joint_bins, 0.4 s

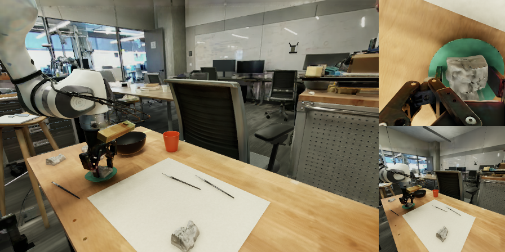R joints 10 21 8 -138 -4 159 -89, 467 162 32, 0 2 -100, -94 -35 -1, 56. Camera 240 -468 387, 70 64 -31, 67 -74 -2

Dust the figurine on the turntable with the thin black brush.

127 112 131 124 132 116 126 208
